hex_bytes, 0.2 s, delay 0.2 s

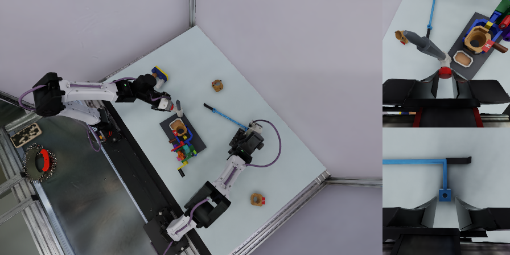R 247 934 168, 27 81 52, 86 4 -50, 50. L -107 850 334, 79 59 -17, -35 21 -91, 32. Camera 955, 0 97 26, 100 0 0

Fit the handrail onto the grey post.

7FD8018028037F9807650800800800800800800FFF
